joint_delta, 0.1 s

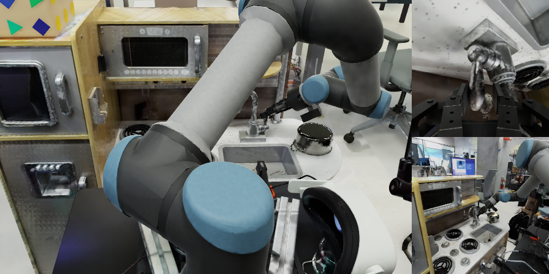R joints -219 -28 72 -123 -41 92, 760 -211 93, 38 67 -64, -74 64 22, 30. Camera -354 47 726, 84 -4 -55, -3 -100 1

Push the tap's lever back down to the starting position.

R504510483505500561500
